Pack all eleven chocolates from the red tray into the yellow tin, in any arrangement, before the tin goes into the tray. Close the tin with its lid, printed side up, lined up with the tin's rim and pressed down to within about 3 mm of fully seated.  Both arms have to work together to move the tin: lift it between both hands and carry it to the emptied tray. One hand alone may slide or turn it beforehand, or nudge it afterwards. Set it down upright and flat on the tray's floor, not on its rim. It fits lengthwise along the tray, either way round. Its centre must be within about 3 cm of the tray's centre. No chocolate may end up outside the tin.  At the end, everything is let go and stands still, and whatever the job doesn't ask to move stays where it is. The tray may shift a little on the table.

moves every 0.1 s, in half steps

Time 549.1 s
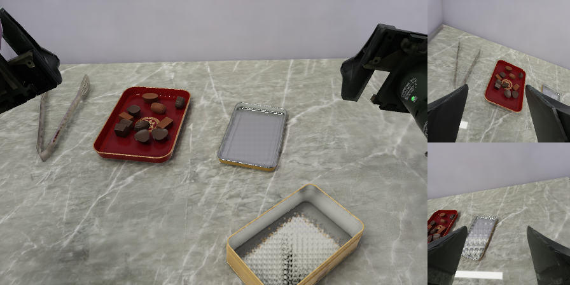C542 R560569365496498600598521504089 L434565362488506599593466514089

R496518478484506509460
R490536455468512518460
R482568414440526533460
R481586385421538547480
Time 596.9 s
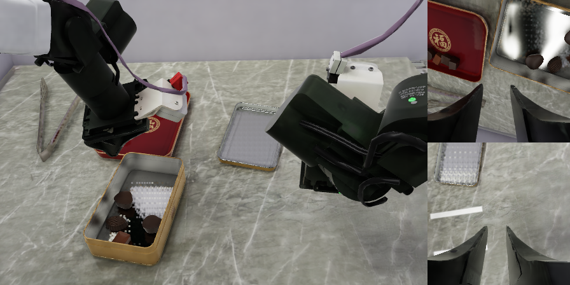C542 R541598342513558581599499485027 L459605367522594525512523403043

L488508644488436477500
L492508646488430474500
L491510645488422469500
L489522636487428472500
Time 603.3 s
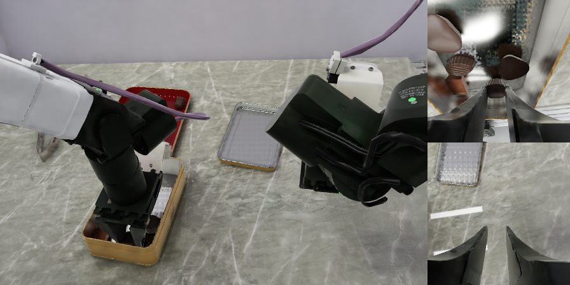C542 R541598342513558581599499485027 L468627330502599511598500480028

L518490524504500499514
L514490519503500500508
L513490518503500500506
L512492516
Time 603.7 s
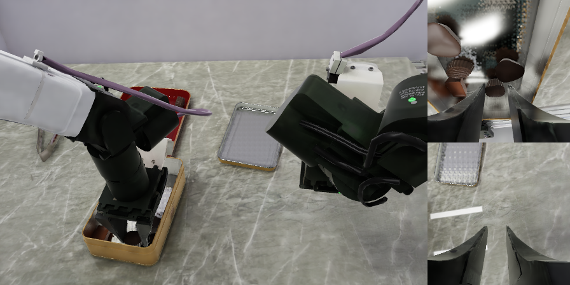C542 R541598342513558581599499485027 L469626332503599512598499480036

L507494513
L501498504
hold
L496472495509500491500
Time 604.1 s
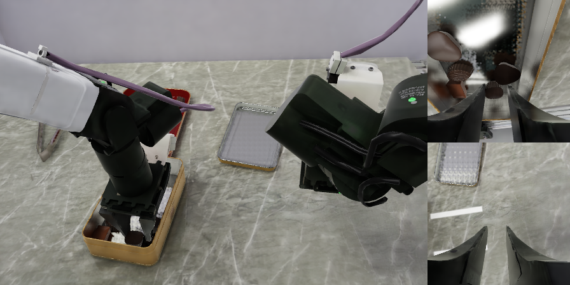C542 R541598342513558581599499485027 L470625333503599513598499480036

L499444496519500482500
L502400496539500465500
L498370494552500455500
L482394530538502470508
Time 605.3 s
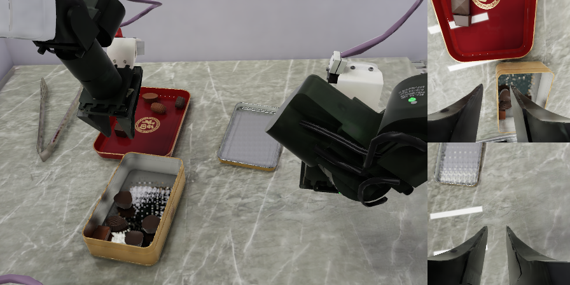C542 R541598342513558581599499485027 L458607377511592537598496480043

L469526663512520503500
L472538639510518503500
L474542618510516503500
L481536583507514503500
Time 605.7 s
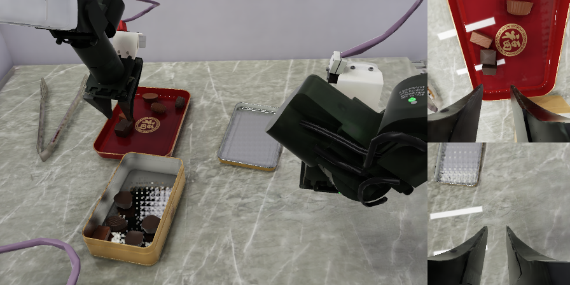C542 R541598342513558581599499485027 L453615397509593536597500477043

L487526561508512501500
L495508541509510499500
L497496530510508497500
L499488523510508497500
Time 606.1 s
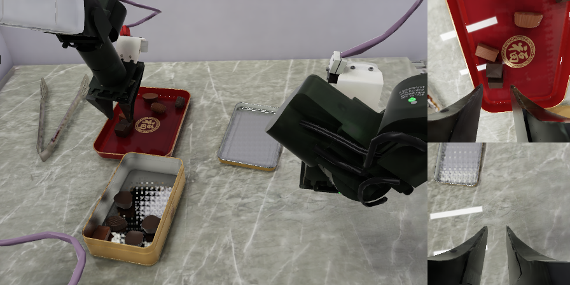C542 R541598342513558581599499485027 L452618401508593536597501474043

L499488523509506496500
L500490520509506496500
L500490520509506496500
L500492517508504497500
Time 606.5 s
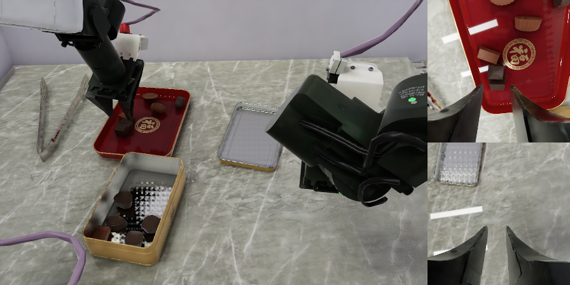C542 R541598342513558581599499485027 L451617402509592538596502473043

L501494512505504496500
L503496508
L505498504
L503498500
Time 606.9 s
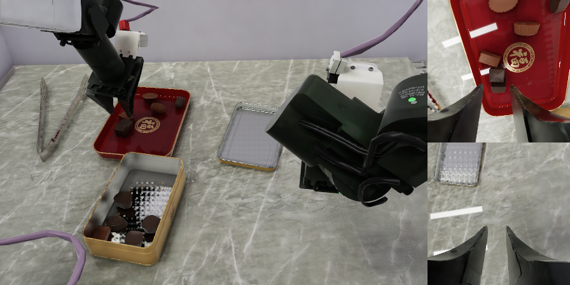C542 R541598342513558581599499485027 L451617403511591539596501472043

hold
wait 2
L499516498496500501500
L499532498492500503500
L499548498490500503500
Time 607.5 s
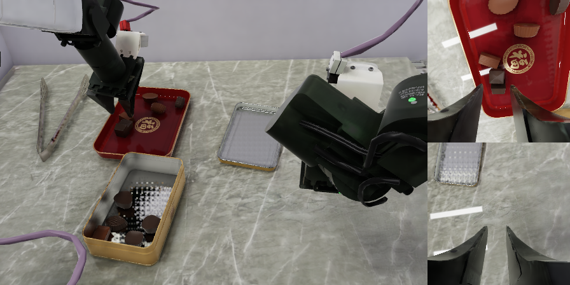C542 R541598342513558581599499485027 L452618404511592539596501471043

L498560494485500503500
L498554494487500502500
L498542497490500503500
L499522498
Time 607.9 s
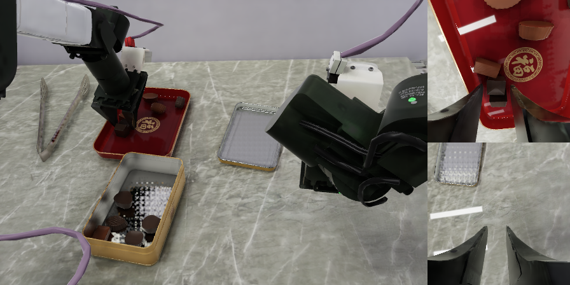C542 R541598342513558581599499485027 L452626404510594533596500471043

L499512498
L499506496
L498506494
L498506494498500501494
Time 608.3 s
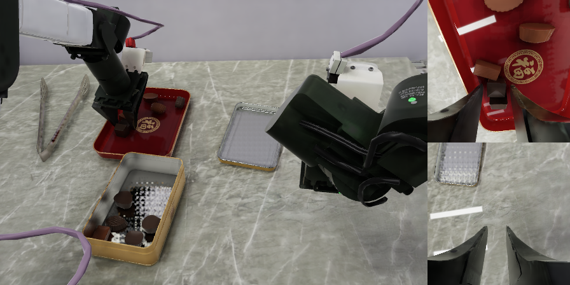C542 R541598342513558581599499485027 L452626404510594533596500471043

L498506494498500501494
L498506494498500501489
L498506494498500501489
L498506494498500501489
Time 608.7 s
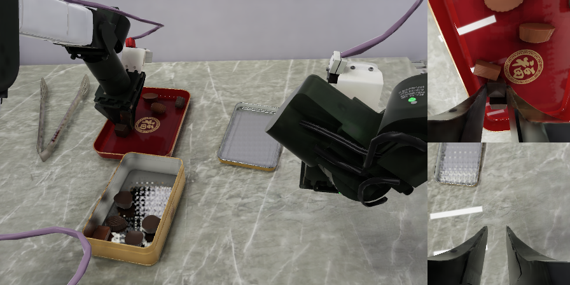C542 R541598342513558581599499485027 L452626404510594533596500471029

L498506494498500501489
L498506494498500501489
L498506494498498501489
L498506494498498501494
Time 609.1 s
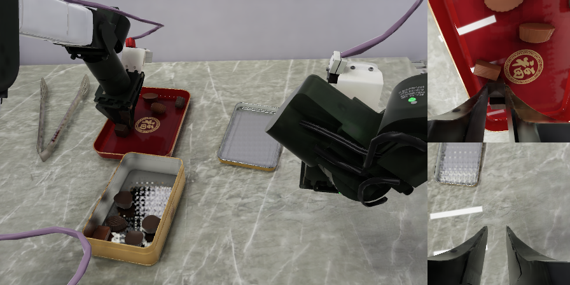C542 R541598342513558581599499485027 L452626404510594533596500471026

L498506494498498501494
L498506494498500501494
L498506494497498500504
L498506494
L498506494
L498506494
L498504494
L498504494
L498504494
L496460498507500500500
L495416504517498500500
L498368494524496495500
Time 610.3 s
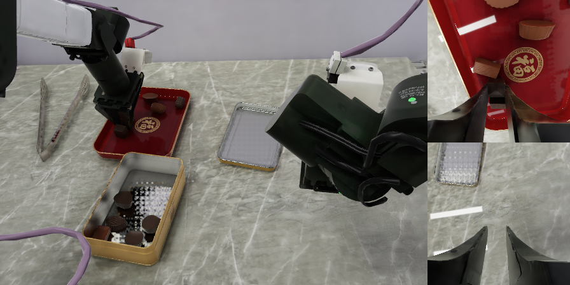C542 R541598342513558581599499485027 L451625403510594534596500471026

L505324489530494493500
L528332453537492490500
L550368412539490486500
L568428372534488485500
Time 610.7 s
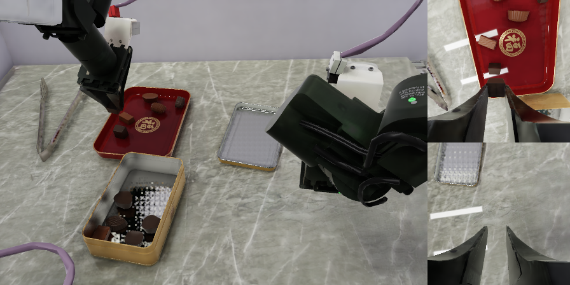C542 R541598342513558581599499485027 L453607392511588546597501474026

L587460371533490484500
L590470388539488482500
L585470399543484481500
L564508442535482484500
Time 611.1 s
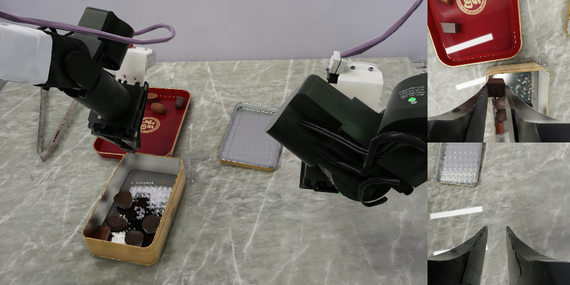C542 R541598342513558581599499485027 L465609367515583554596500473026

L546546482528482487500
L525568524513482493500
L510576537501484502500
L512544541500490500500
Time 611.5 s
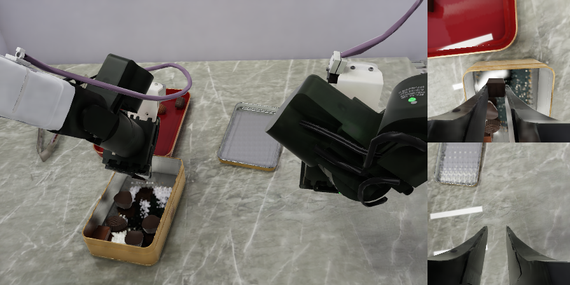C542 R541598342513558581599499485027 L467623363511584553597501477026

L514516539504494499500
L519486536509496496500
L517482527506496495500
L515482524506498495514
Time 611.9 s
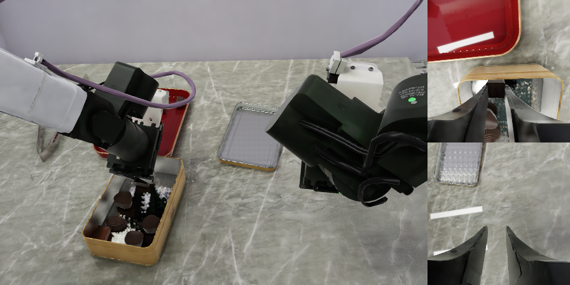C542 R541598342513558581599499485027 L468626365510584553597502478027

L515482524506498495508
L515482524506496495506
L515480524506498495500
L515478524506498495500
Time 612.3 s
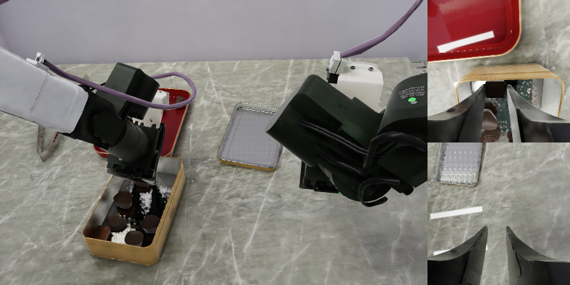C542 R541598342513558581599499485027 L468626365510584553598502478034

L515478524506498495500
L513480518506498495500
L506464505510498493500
L499444496515500489500
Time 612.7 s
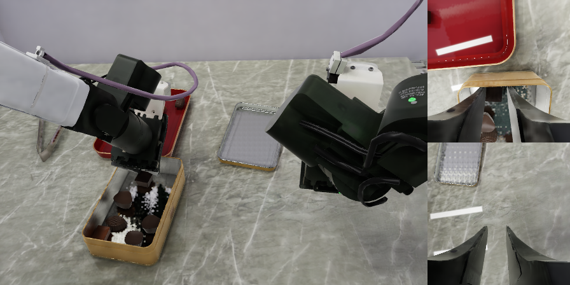C542 R541598342513558581599499485027 L470623368512582556598500479034

L498402494527500483500
L496368491536500479500
L480390510516472481500
L465428533492446486500
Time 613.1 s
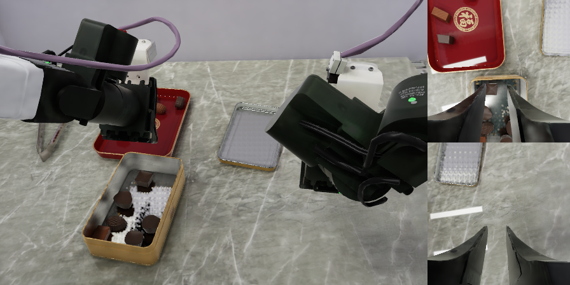C542 R541598342513558581599499485027 L471603370518569570598492483034

L443486575467424489500
L426516605459412490500
L415534608453404490500
L415536598452400488500
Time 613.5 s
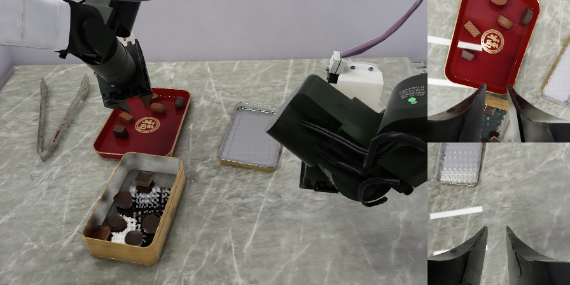C542 R541598342513558581599499485027 L463602391497579561596485525034

L426540588455408488500
L428546581459414490500
L436564558461430494500
L443578537462440495500
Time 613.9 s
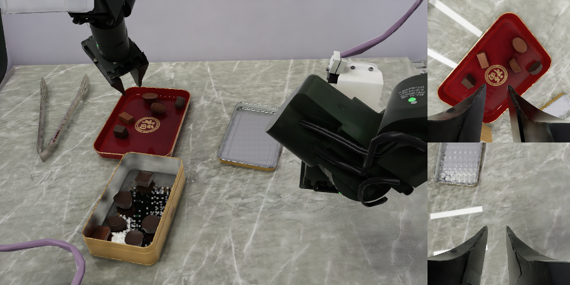C542 R541598342513558581599499485027 L454607410482588545577484562034

L456574507464456499500
L468560493470466499500
L479534481477478502500
L484514477485486503500
